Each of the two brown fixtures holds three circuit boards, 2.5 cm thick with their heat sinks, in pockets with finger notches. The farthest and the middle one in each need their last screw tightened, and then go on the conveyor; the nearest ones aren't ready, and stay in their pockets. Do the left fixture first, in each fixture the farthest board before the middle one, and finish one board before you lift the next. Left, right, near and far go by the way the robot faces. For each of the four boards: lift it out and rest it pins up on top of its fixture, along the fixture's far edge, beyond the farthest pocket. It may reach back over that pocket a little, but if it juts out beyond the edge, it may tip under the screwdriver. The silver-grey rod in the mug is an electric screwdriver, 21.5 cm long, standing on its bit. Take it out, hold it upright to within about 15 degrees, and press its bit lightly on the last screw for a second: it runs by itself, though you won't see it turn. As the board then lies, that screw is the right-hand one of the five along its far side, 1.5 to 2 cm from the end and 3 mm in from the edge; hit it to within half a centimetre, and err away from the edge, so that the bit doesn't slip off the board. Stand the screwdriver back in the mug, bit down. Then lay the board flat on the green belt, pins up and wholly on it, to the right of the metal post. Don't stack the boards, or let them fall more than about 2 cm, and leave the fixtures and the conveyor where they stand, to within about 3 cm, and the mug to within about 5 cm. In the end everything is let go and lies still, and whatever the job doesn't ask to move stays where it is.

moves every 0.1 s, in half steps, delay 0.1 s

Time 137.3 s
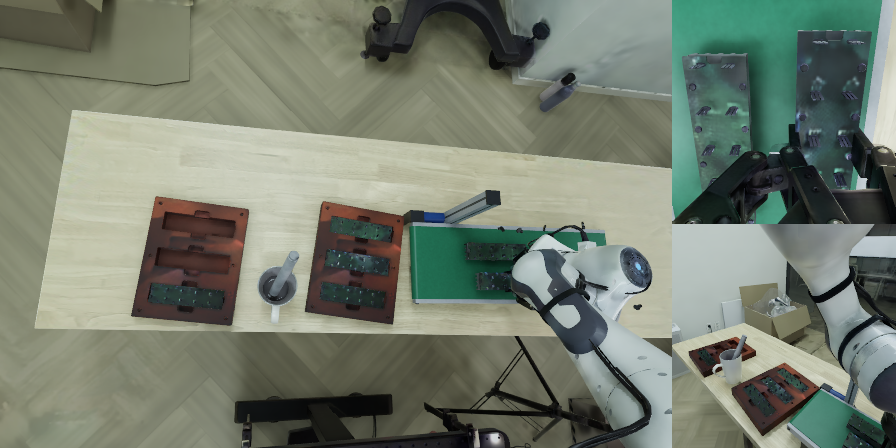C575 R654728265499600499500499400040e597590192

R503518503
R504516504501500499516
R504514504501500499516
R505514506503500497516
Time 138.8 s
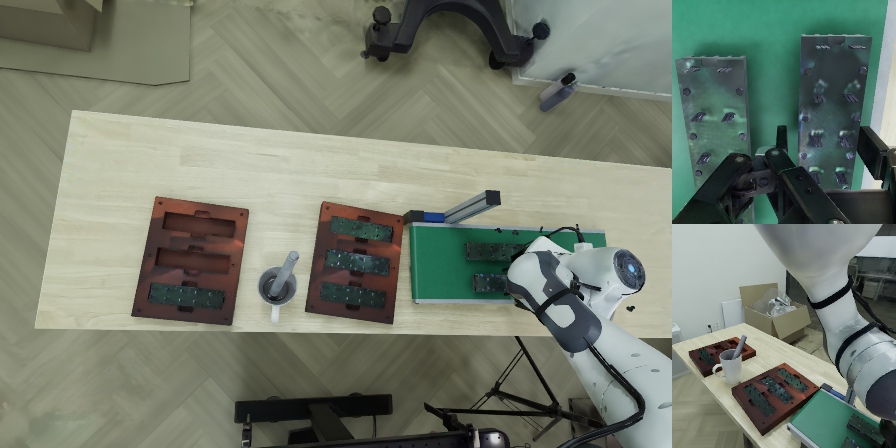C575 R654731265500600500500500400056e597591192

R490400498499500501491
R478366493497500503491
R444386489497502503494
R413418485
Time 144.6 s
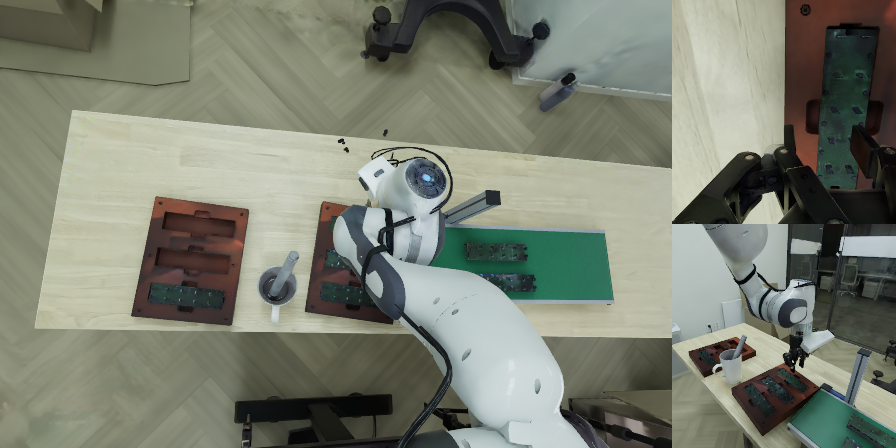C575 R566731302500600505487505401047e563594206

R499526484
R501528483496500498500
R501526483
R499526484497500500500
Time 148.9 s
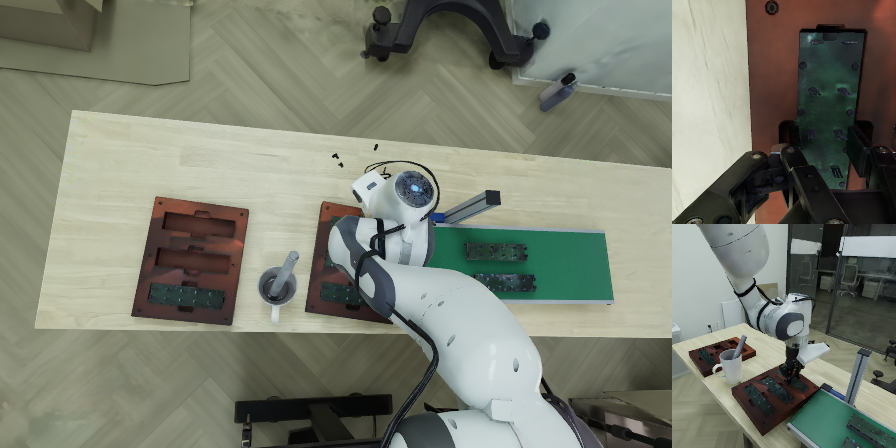C575 R565741297500600500487500401039e563598209

R499382499
R502390517
R504408534
R503432527
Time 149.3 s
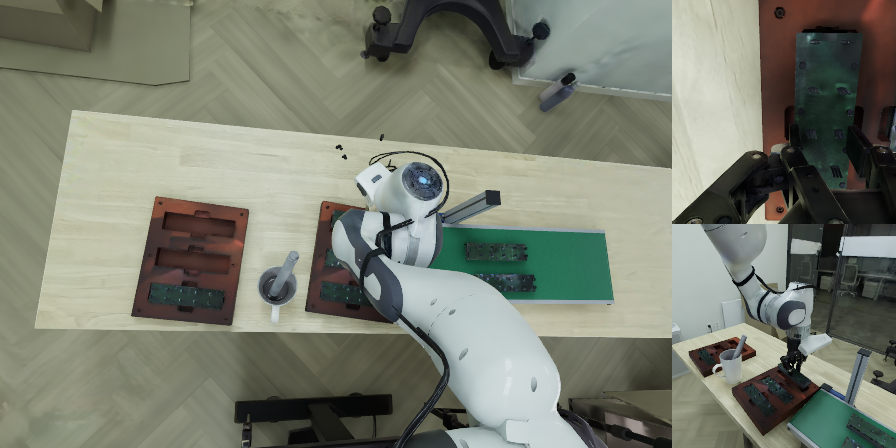C575 R566729301501600502487502401039e563594206

R503472521497500500490
R502498514
R504512513
R504516516
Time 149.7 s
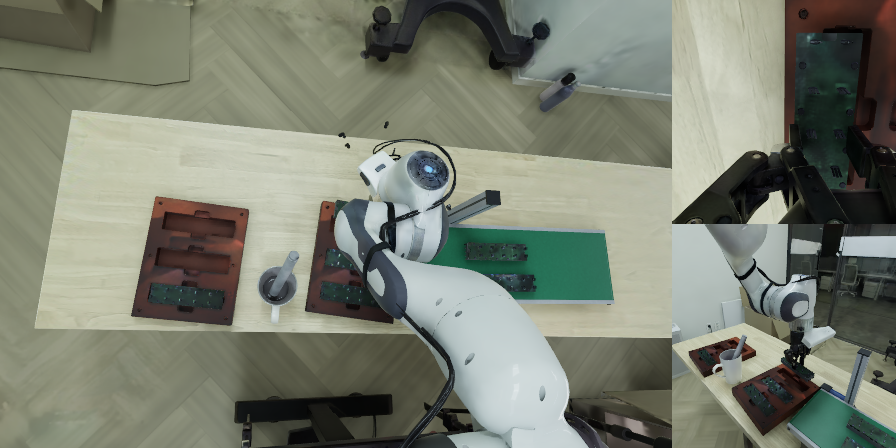C575 R566728303501600503487503401039e563594206

R503514519
R504510516
R504506513
R502504509
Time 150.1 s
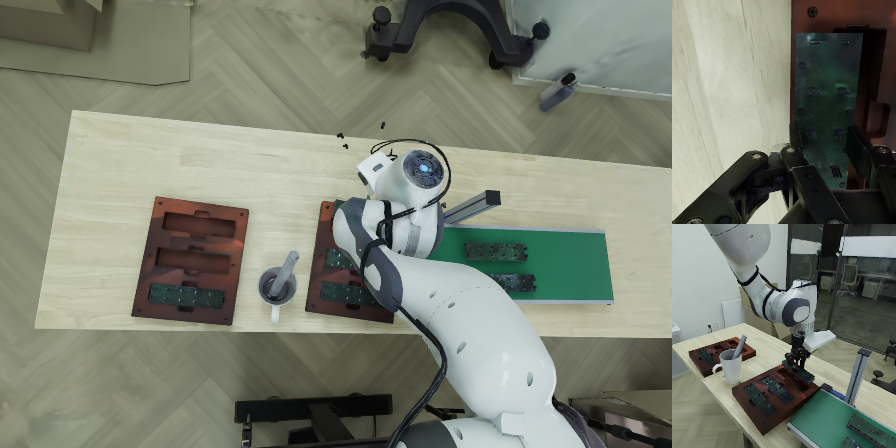C575 R566732305501600502487502401039e563597208

R504504507
R503500506
R503496506
R503490506
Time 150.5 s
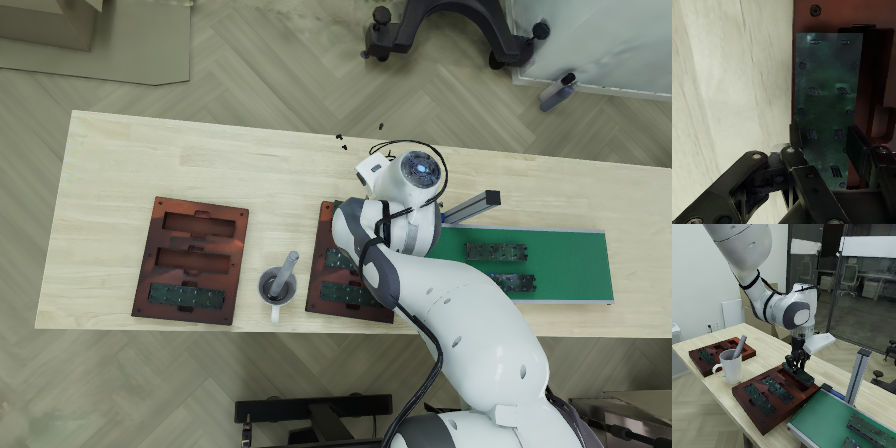C575 R566734305501600502487502401039e563599209

R503488506
R503488506
R503488506
R503490503
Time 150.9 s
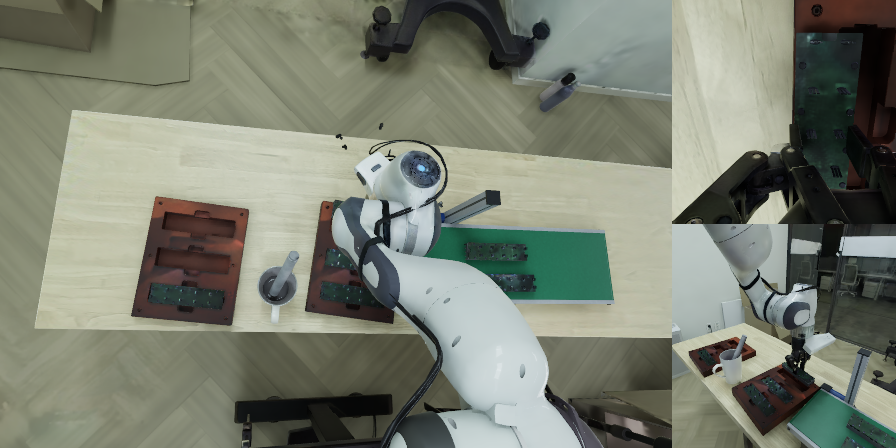C575 R566734306501600502487502401039e563599209

R503492500
R503494497
R502496496
hold
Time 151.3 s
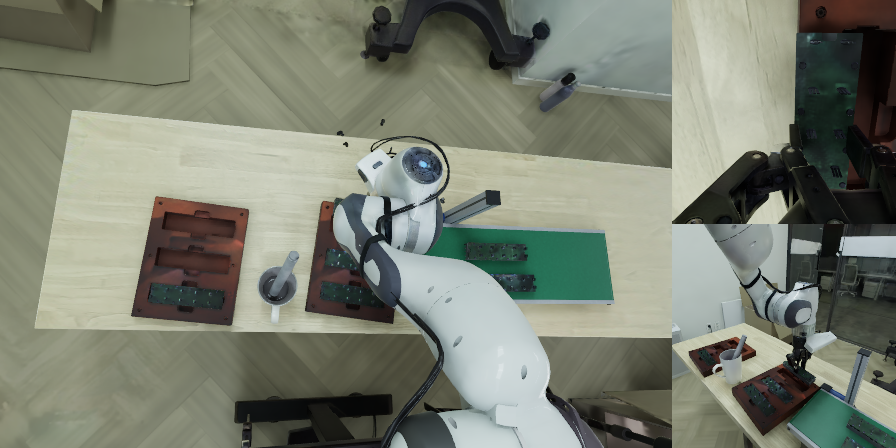C575 R567733306501600501486501401039e563599209

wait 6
R497502497
R497506497
R497510494
R498512491499500501490
R499514493
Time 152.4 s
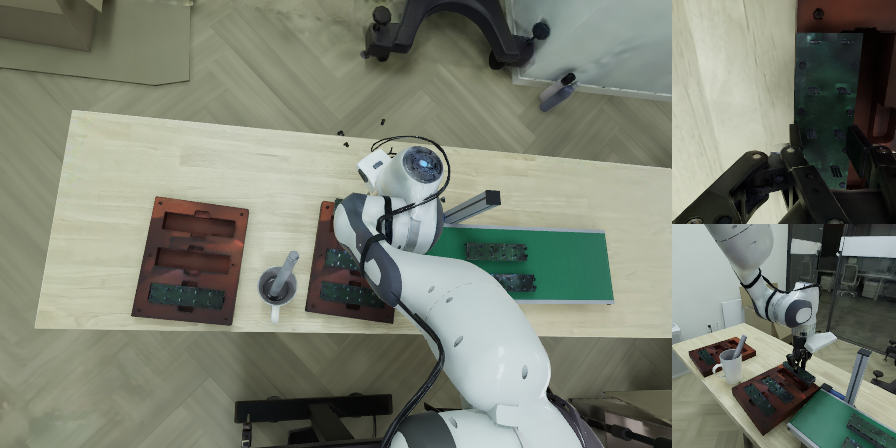C575 R567733306501600500486501401039e563599209

R497512494
R497510497499500501531
R499506499500500503531
R499506499501500501531
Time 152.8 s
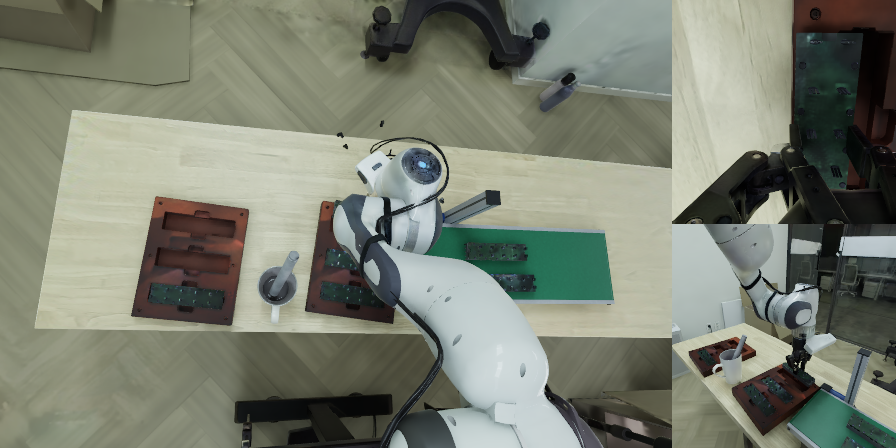C575 R567734305501600500486500401046e563600209

R499506499501500501524
R499506499501500501515
R499504499501500501506
R499506499
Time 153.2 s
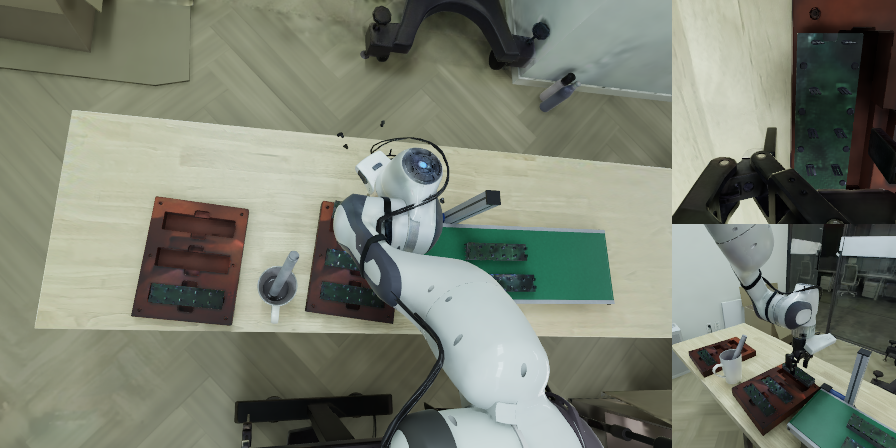C575 R567734305501600500486500401070e563600209

R499504499
R499504499
hold
hold
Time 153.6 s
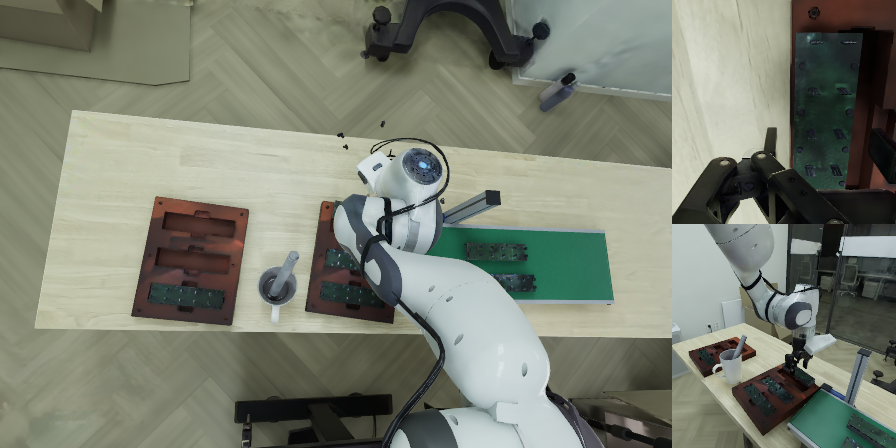C575 R567735305500600500486500401070e563600209

hold
hold
R500470500
R500440500
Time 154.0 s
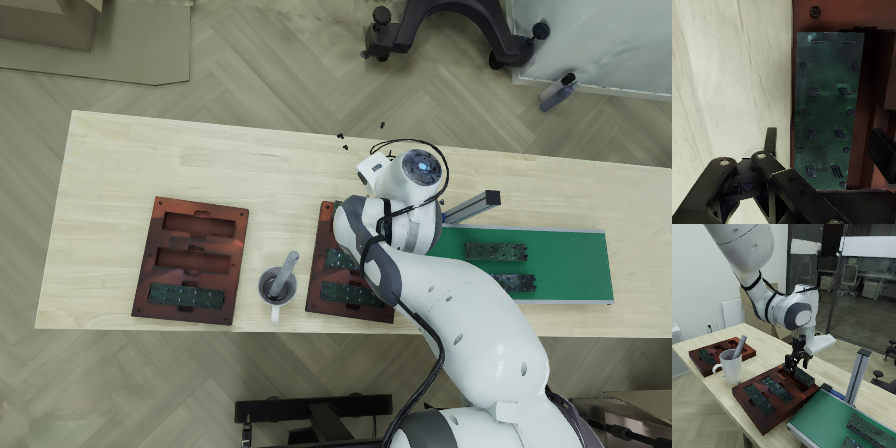C575 R567735305500600500486500401070e563599209

R492394494496500501500
R481356482493500504500
R457356458484500506500
R436370439478500509500
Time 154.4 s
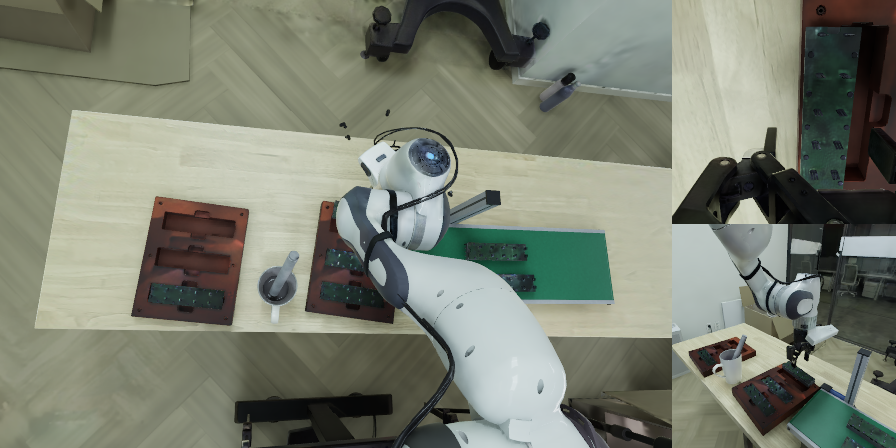C575 R565721307500600500487500401070e563593206

R424402429477502510500
R421428426475502512500
R423444427474504510500
R439458439478504506500
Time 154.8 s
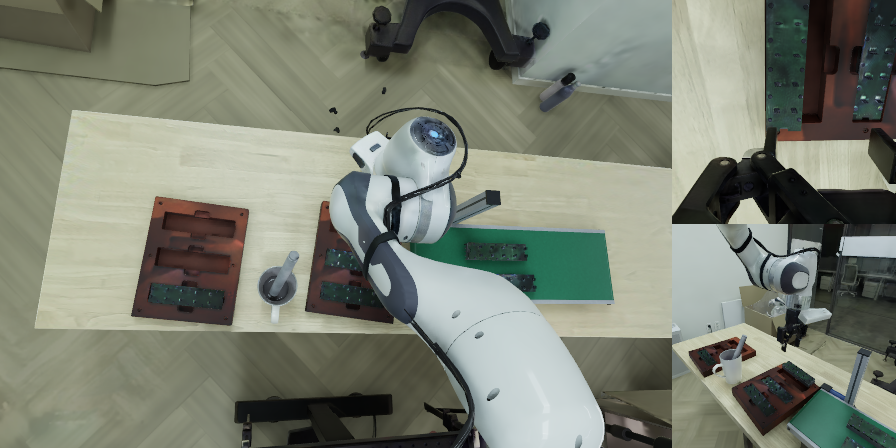C575 R553708299494599490489490401070e562586201

R439456442478506506500
R436452442477506507500
R428446439476506509500
R440450449481506506500
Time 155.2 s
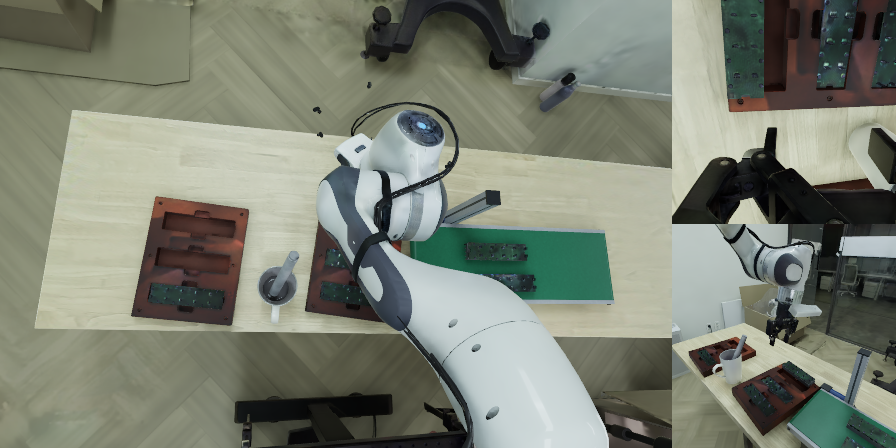C575 R544704292489598481490480403070e560583199

R439446450481506506500
R437446449478504506500
R436446448478504506500
R441448453481504506500
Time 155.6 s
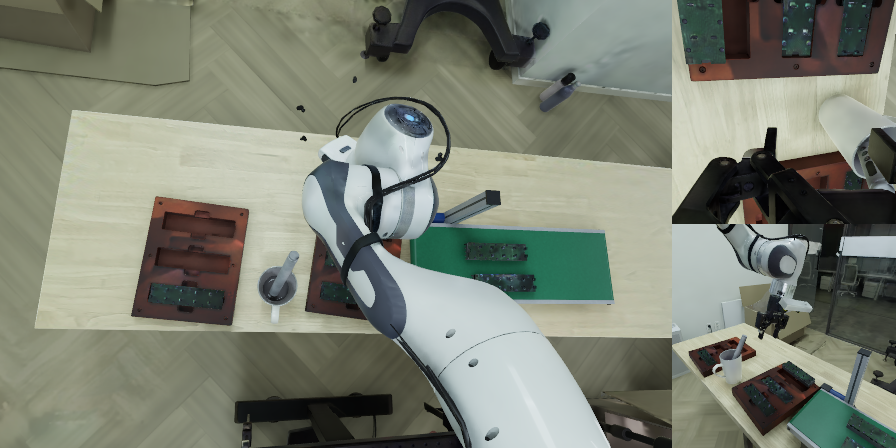C575 R535699286485595473491472404070e559581197

R459458470484506504500
R467462473486506502500
R471466477487506501500
R470466479489506502500
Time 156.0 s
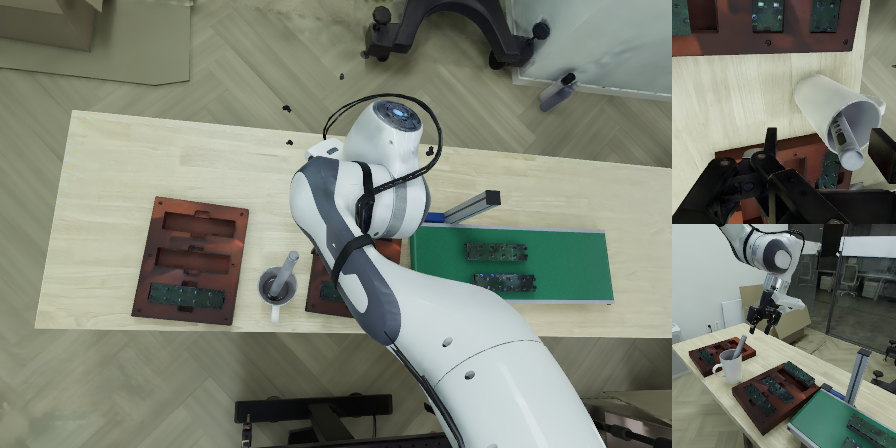C575 R529696282483593469492467406070e558580196

R471466480489504502500
R474468483489504502500
R478468485490504501500
R482472489492506500500
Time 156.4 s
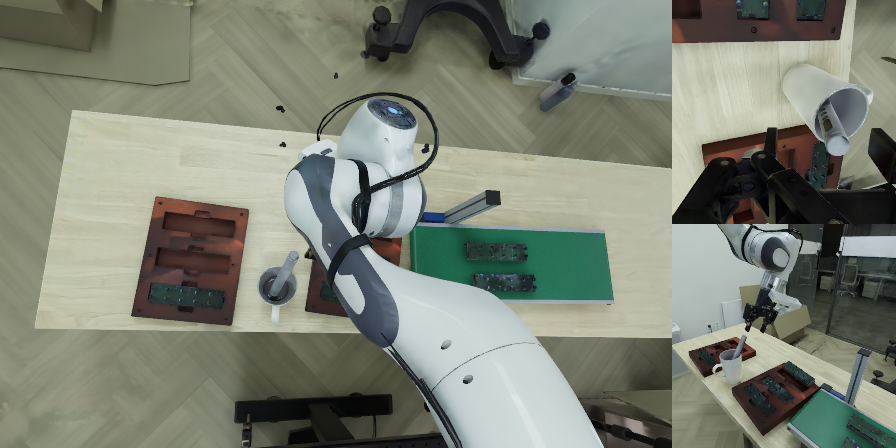C575 R526694280481592466493464407070e557580196

R482472489492506500500
R482470486492504500500
R482470486492504500500
R485472489492504500500
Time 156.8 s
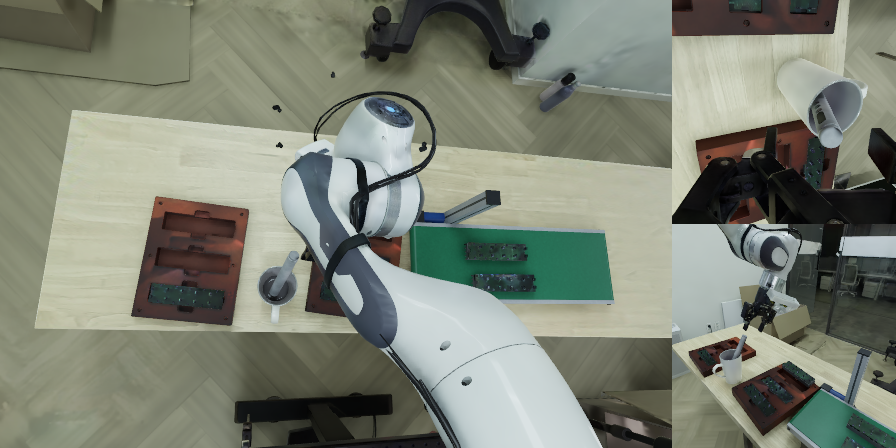C575 R524693278481592465493463407070e557580196

R490474492493504498500
R493476495493506498500
R493478495494506500500
R493478495494504500500
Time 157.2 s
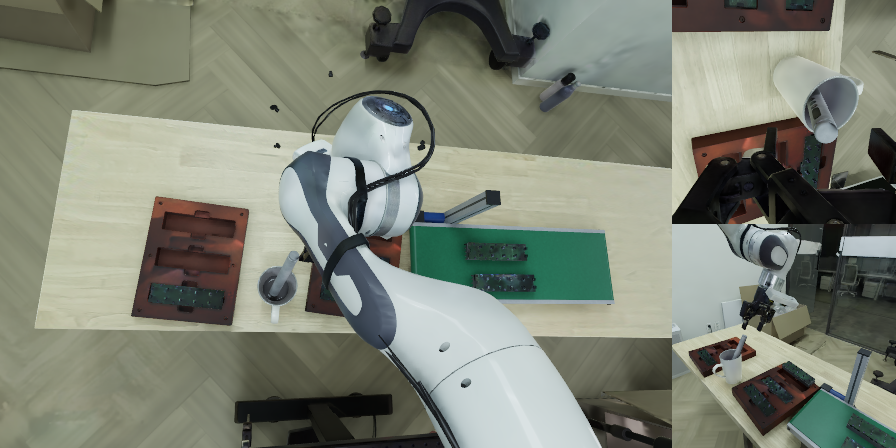C575 R523692278480591464492462408070e557579195

R494482497
R499488499
R500494500
hold
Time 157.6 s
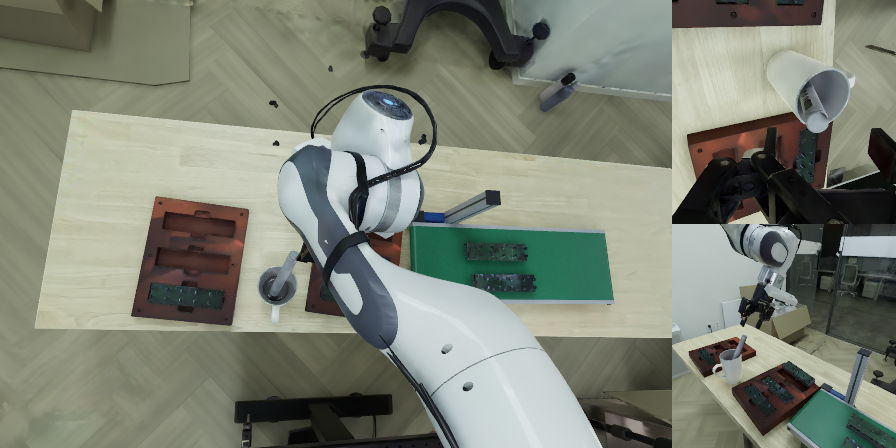C575 R522690278480590462491460409070e557579195

R504502499
R503504500
hold
hold
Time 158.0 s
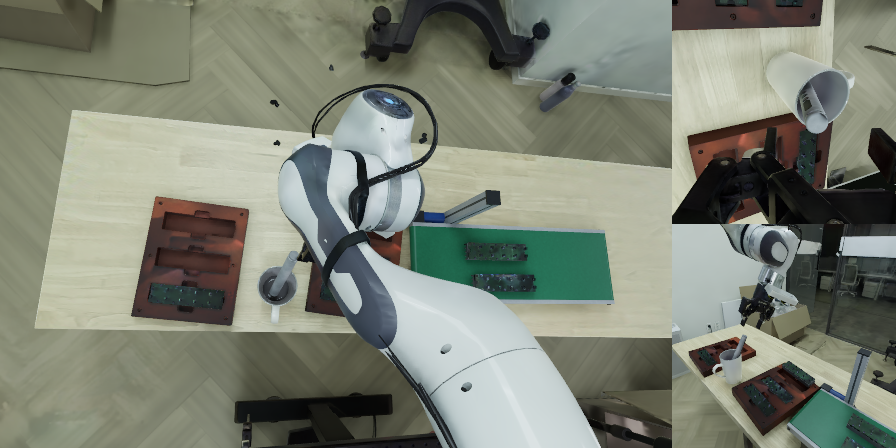C575 R523690278480590462491460409070e556579195

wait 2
R492524488500500497500
R485546478
R482566471
R480580469502500496500
R484576474
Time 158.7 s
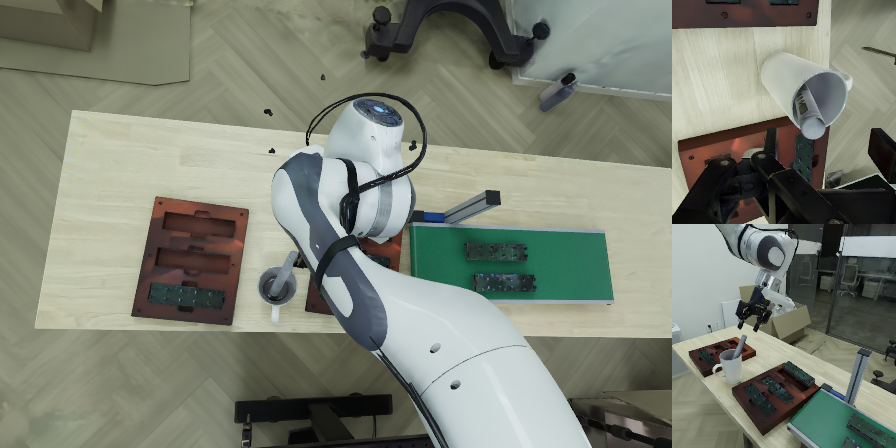C575 R520695274481590460492458410070e555580196

R490566480
R494554487
R496544490
R499532496
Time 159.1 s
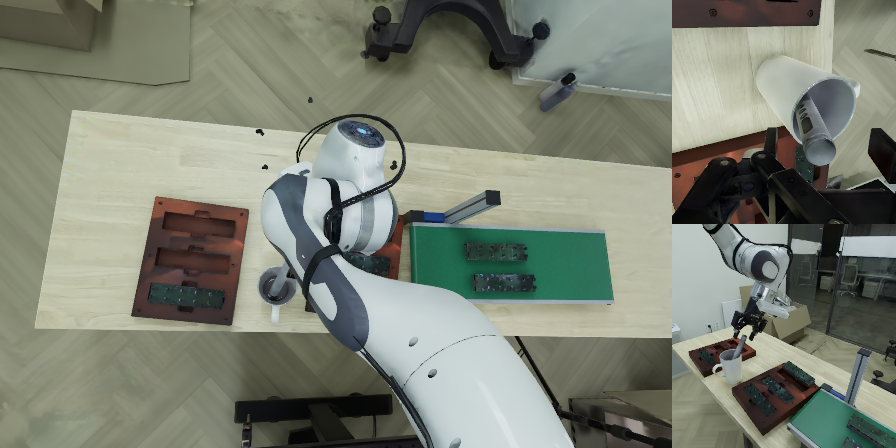C575 R519703270482590460491458410070e554581197

R499522499
R498514504504502499460
R498512504504502499460
R498510504504502499460
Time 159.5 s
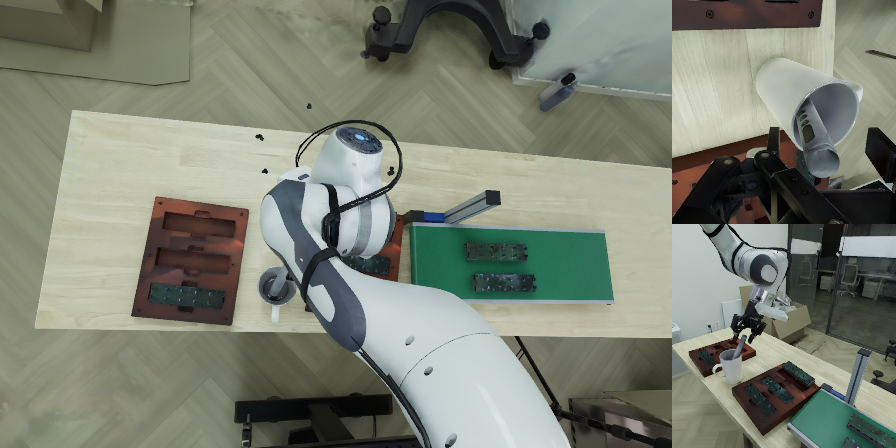C575 R519705270482590460491458410062e554581197

R498510504504502499460
R498510504504500499460
R499508501503500500461
R500504500501500499470
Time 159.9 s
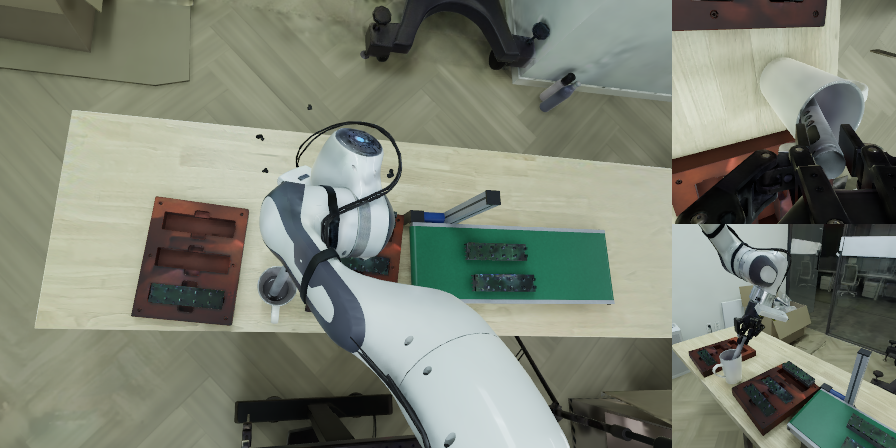C575 R519706270482590461490459409022e554581197

R500502500500500500478
R500502500500500500478
R500502500500500500478
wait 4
R499472499506500497490
R499442496510500496490
R498394491516498494490
R501350486520498490490
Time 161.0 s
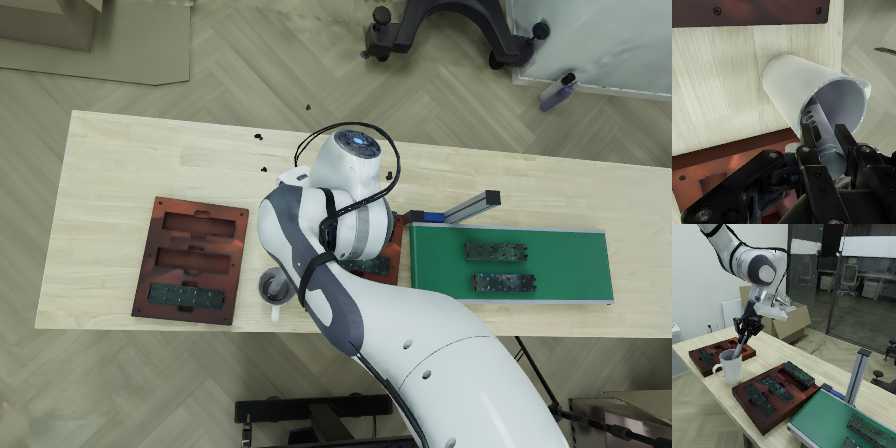C575 R518703271482592464490462408022e554578194

R502320479522498488490
R505358476515500489490
R507358466515500489490
R510358464513498488490
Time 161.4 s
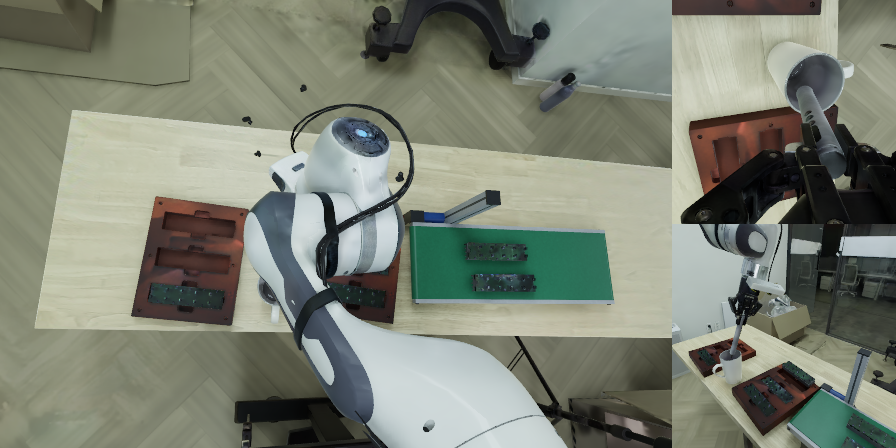C575 R516682272486596475488474404022e554568182

R509344465515498487490
R526352479516498488490
R544370492516500488490
R569422510512500489490
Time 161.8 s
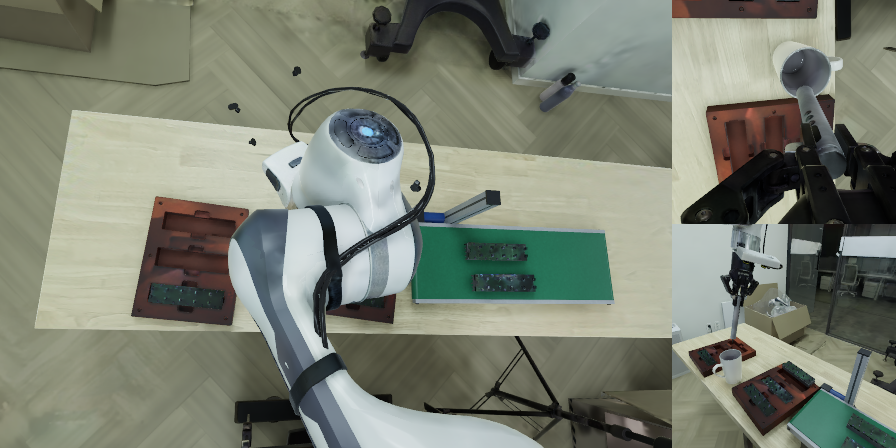C575 R517662271491599486488485402022e554562171

R585466522508500490490
R593498531505500493490
R594512541504498496490
R590516551506498497490
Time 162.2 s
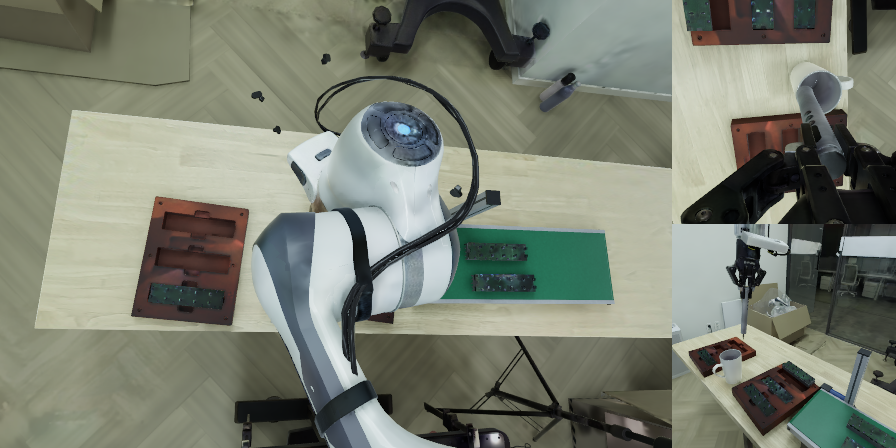C575 R529660275495599490485490402022e555561168

R585516555506496497490
R582516558506496497490
R582512563509496498490
R580510567509496498490
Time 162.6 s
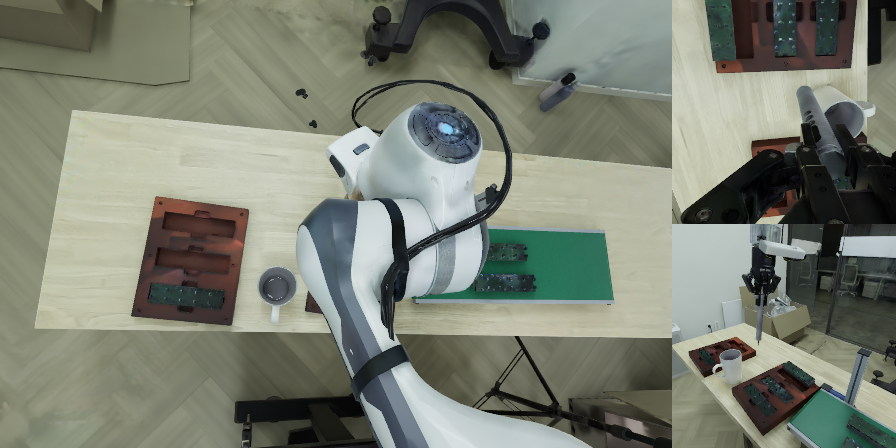C575 R541665282496600494484494401022e557562172

R582508569509496498490
R583510570507494496490
R583510570506494497490
R583510570506494497490
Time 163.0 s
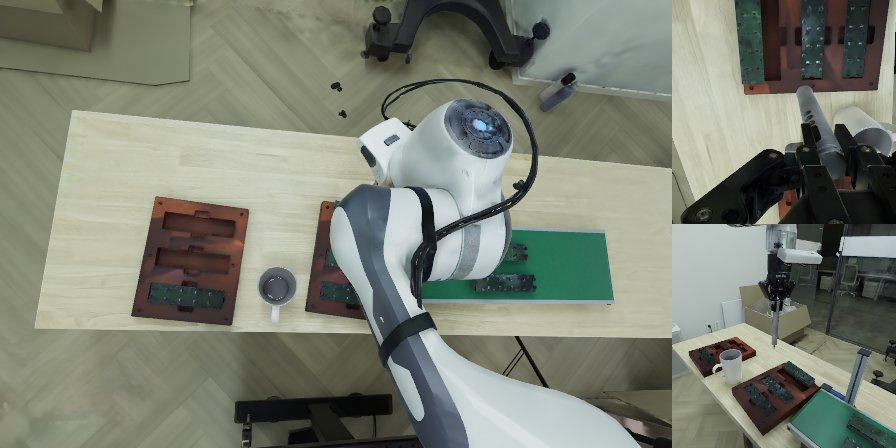C575 R553668290498600499484498401022e560565176

R584512572506496497490
R584512572507496496490
R586512570507496496490
R587512572507496496490
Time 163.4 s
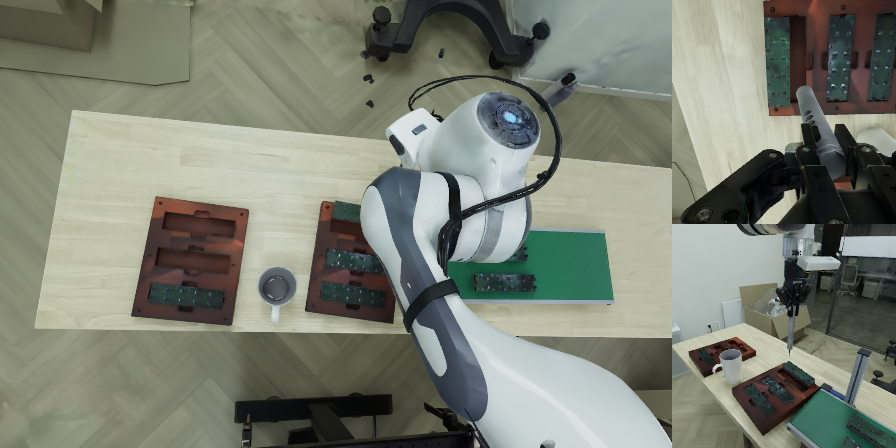C575 R564672298499600502484502401022e563568182

R585512569507496496490
R564504555506496497490
R554508548503496497490
R546510542500494497490
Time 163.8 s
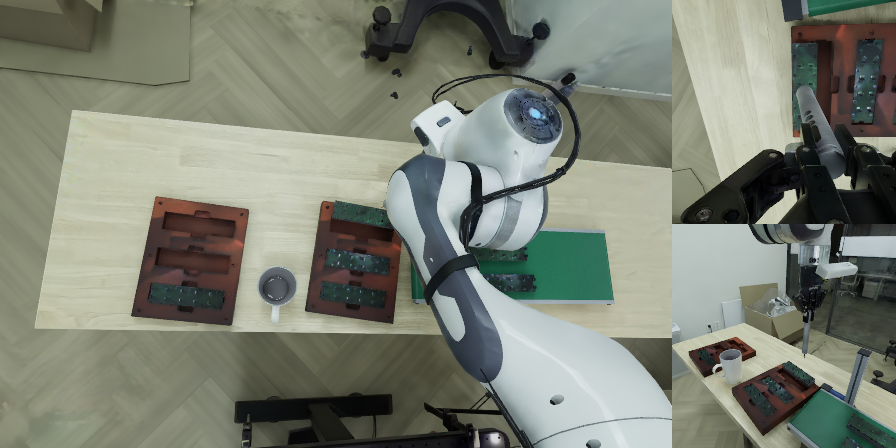C575 R574675304500600506483506402022e565572187

R544510539500494497490
R541510536
R534512528
R527510521
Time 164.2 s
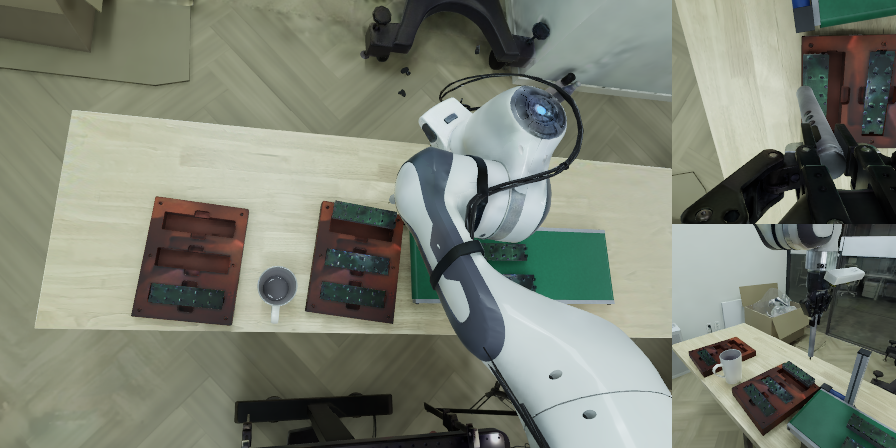C575 R578678307500600506484506401022e567574190

R520510517
R519508515497496497490
R519506512
R519506512496496498490
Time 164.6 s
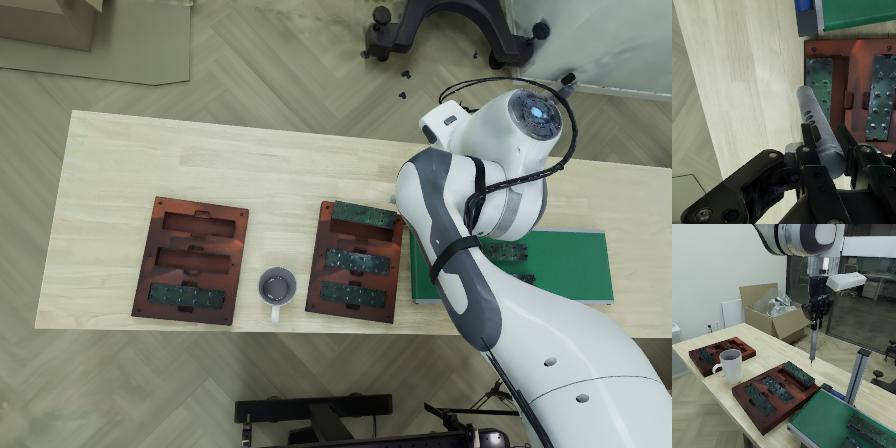C575 R579682308500600505484505401022e567576191

R519502512
R516498512
R516494512
R515490511
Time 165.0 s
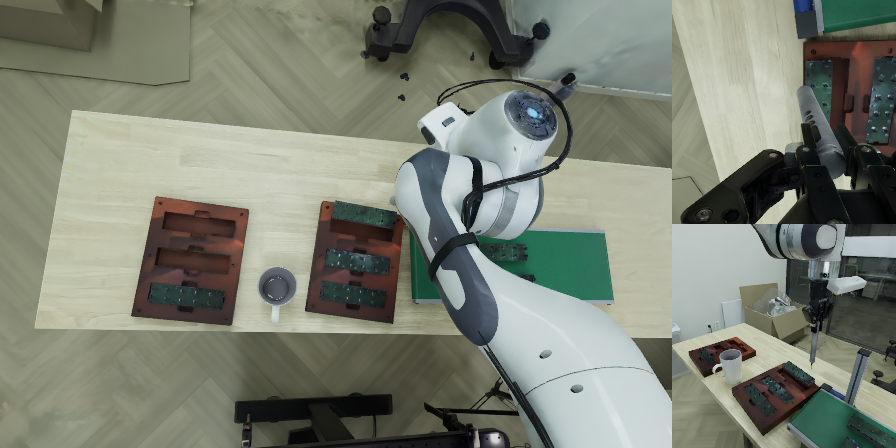C575 R579684308500600505484505401022e567577192

R515488511
R515488511
R517488509
R514490506
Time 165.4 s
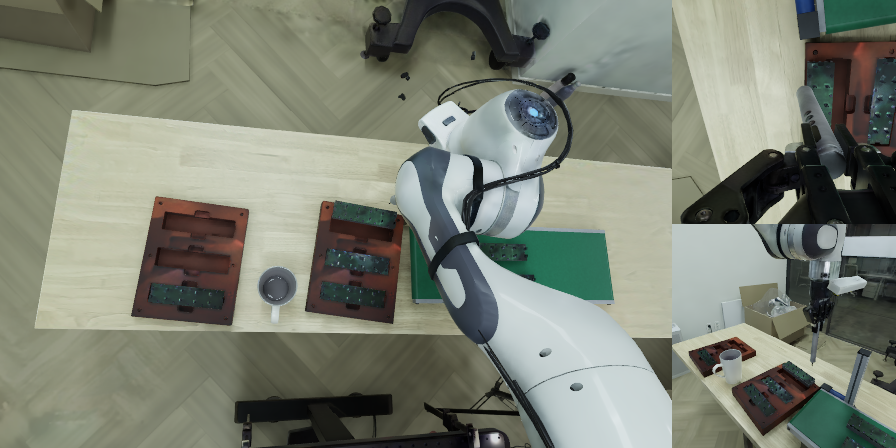C575 R580683309500600505485505401022e567577193

R507494502
R501496499
hold
hold
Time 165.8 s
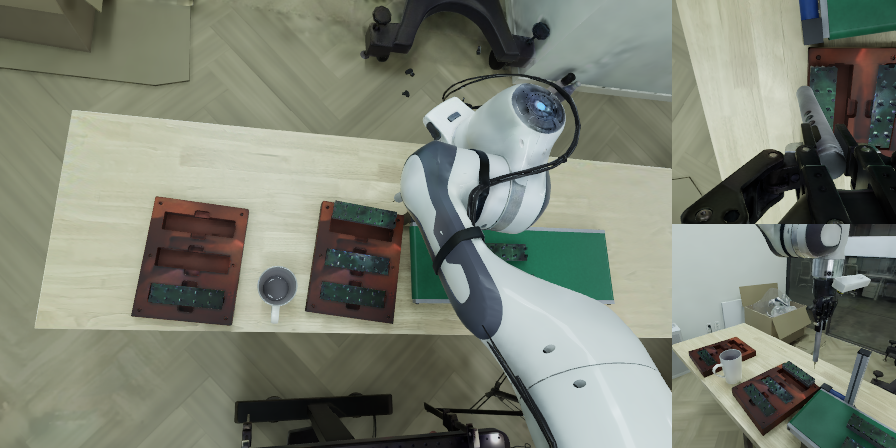C575 R581682309501600505486505401022e568578193

hold
hold
hold
hold
hold
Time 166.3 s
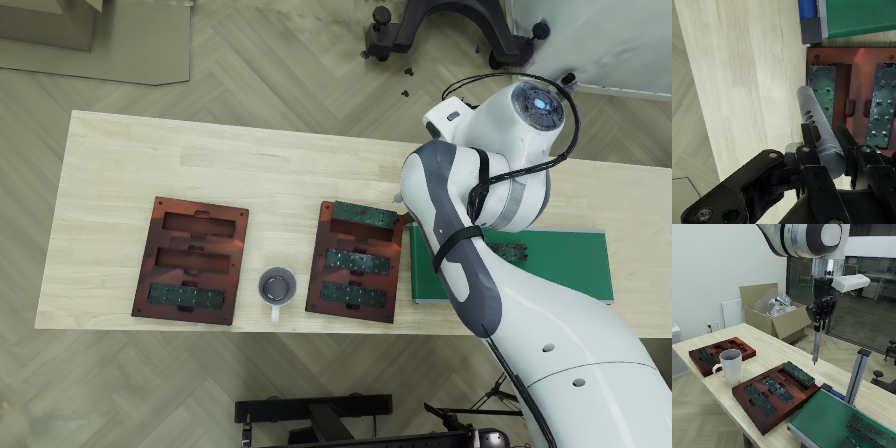C575 R581682309501600504486504401022e568578194

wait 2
R502510493
R500518492497500500490
R501524489
R501526489496500501490
R501520489
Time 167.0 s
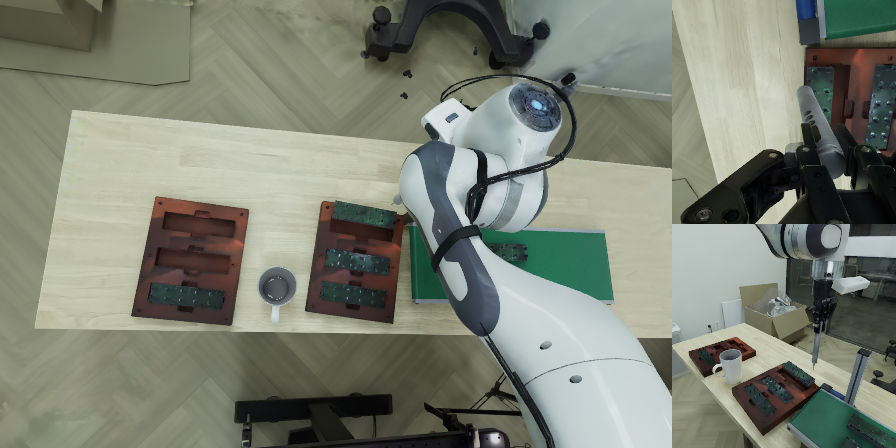C575 R581684309500600503486503401022e568579194

R500516492
R500514492
R500514492497500500490
R499514490
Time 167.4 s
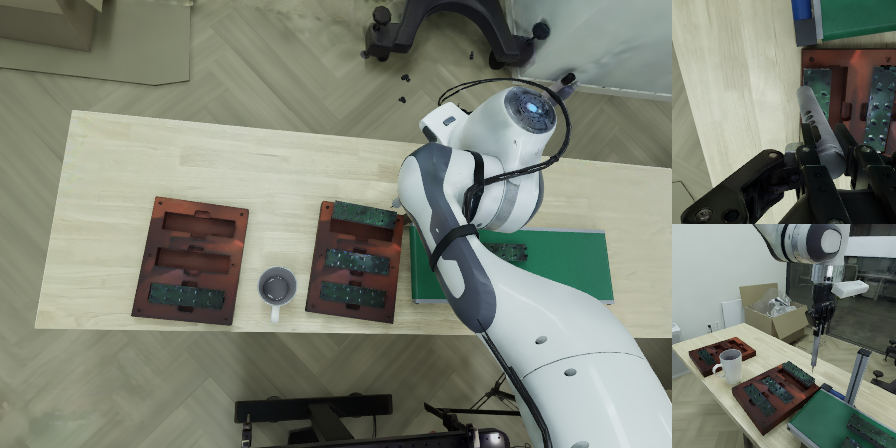C575 R581687308500600501486501401022e568580195

R499514490
R499512493
R499508493
R500504494
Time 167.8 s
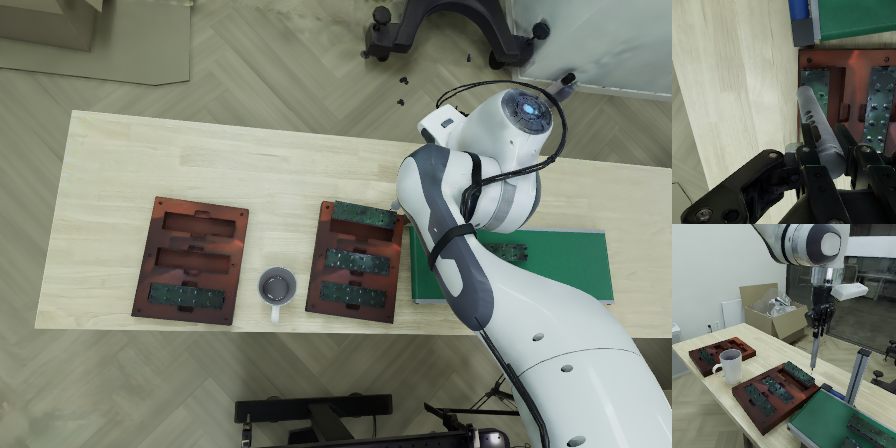C575 R581688308500600500486500401022e568580195

R500502494
R500502494
R499502496
R499502496
R499502496
R499502496
hold
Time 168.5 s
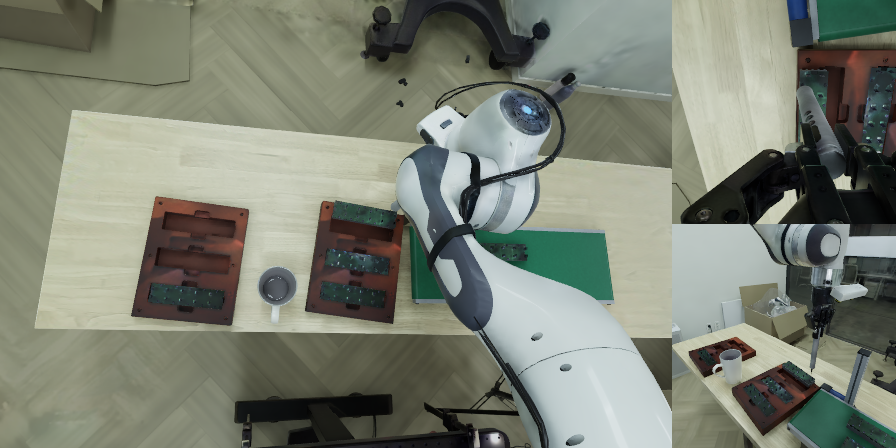C575 R581688307500600500486500401022e568580196

hold
hold
hold
hold
hold
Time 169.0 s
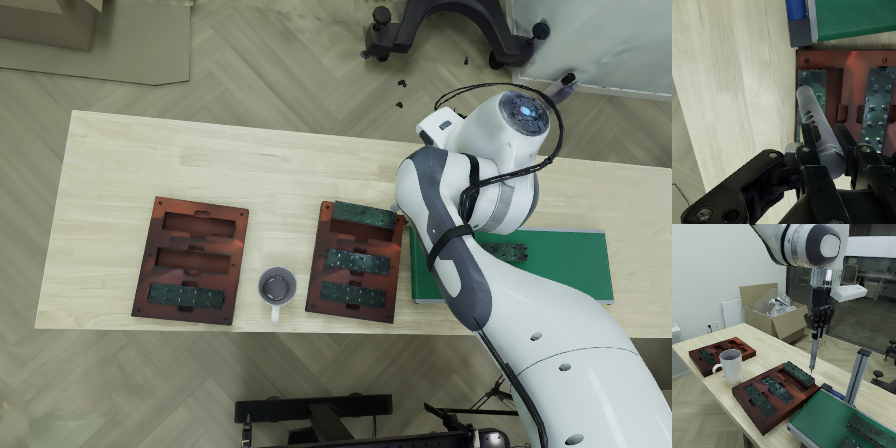C575 R581689307500600500486500401022e568580195

hold
hold
hold
hold
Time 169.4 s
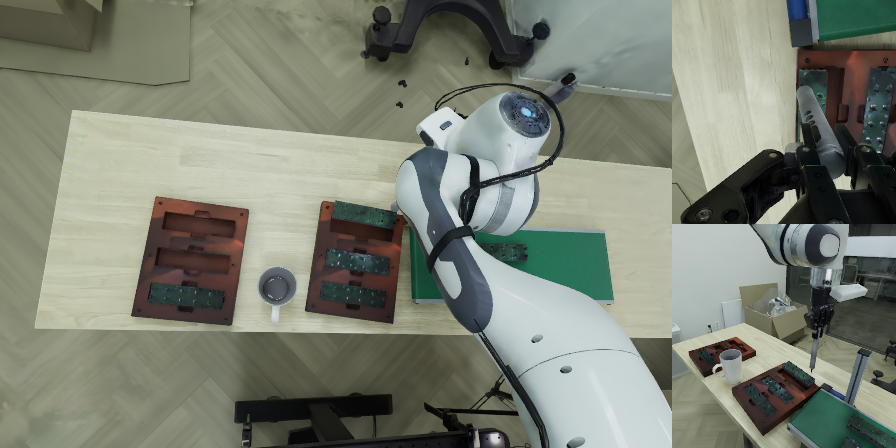C575 R581688307500600501486501401022e568580195

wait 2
R501502501
R500504500
R500504500
R500506500
R501506499
R501506499
R500508497
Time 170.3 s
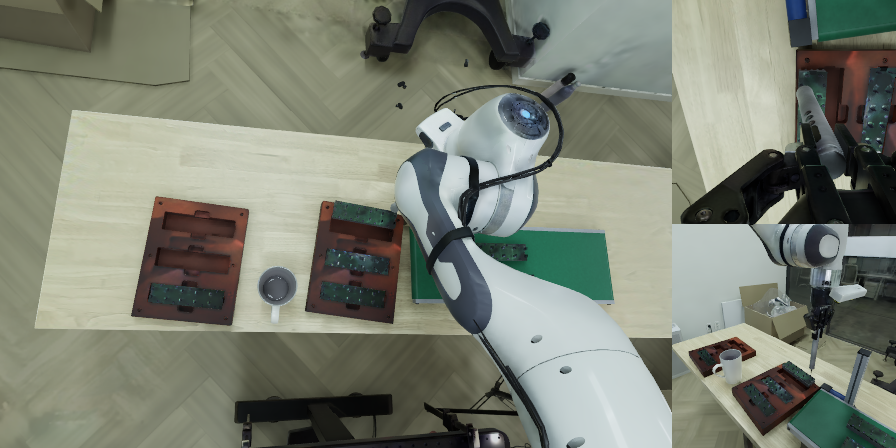C575 R581689307500600501486501401022e568580195

R500508497
R500508497
R500508497
R500508497
R500508497
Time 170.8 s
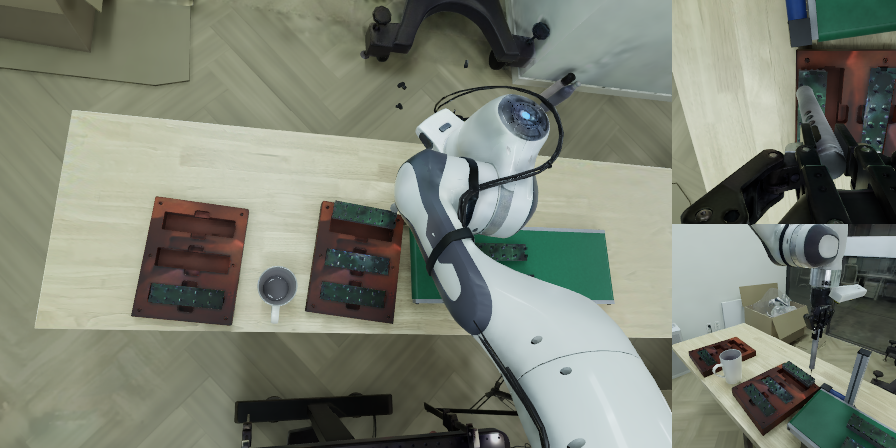C575 R581689306501600501486501401022e568579194

R500508497
R500508497
R500508497
R501508499
R501508499
R501508499
R501508499
R501508499
R501508499
R501508499
R501508499
R501508499
R501508499
R501508499
R501508499
R501478499
R501448499
R486412488497500503490
R474378478
R451384461497500506490
R429402449497500508490
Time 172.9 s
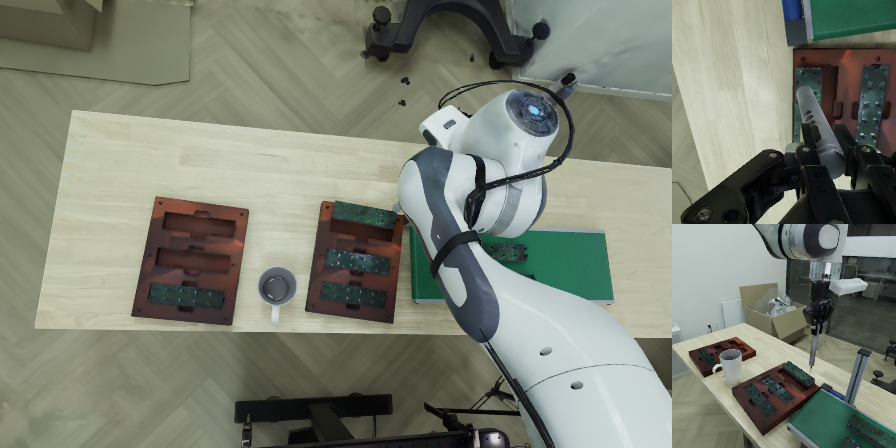C575 R580680305501600501486501401022e567576191

R414432438495500510490
R407452431497500511490
R407460428495500513490
R411458429498500513490
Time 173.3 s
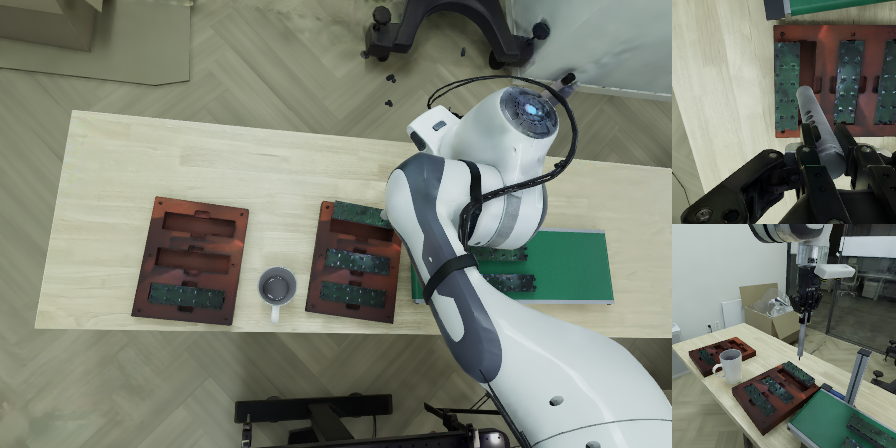C575 R568675297498600498486498401022e564570184

R411456432499500511490
R412454434499500511490
R411454438502500511490
R411454441502500511490
